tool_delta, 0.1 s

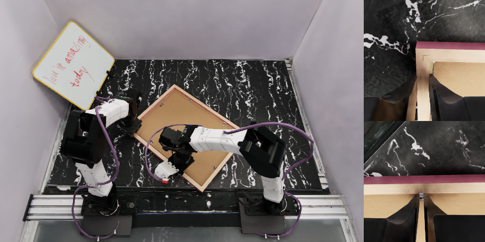R 1 931 335, -23 94 -24, -76 -2 65, 7. L -216 934 499, -26 95 19, 63 2 77, 15. Camera 957, 0 86 51, 100 0 0

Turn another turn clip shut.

R501499502505502491494 L505498501500503501485
